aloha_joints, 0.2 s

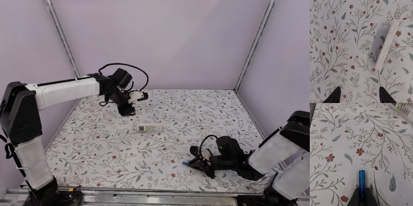R joints 42 91 7 46 -28 -19, 156 -150 13, 21 81 -55, 97 -25 -1, 9. L joints -35 105 87 -44 1 36, 367 135 153, 38 -29 -88, -90 -34 -28, 56. Camera -175 -5 653, 76 3 -65, 3 -100 -2
[-0.608, 1.837, 1.526, -0.775, 0.021, 0.636, 0.61, 0.737, 1.589, 0.118, 0.796, -0.481, -0.331, 0.10]

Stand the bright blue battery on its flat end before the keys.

[-0.608, 1.837, 1.526, -0.776, 0.021, 0.636, 0.62, 0.736, 1.309, 0.215, 0.380, -0.463, -0.287, 0.00]
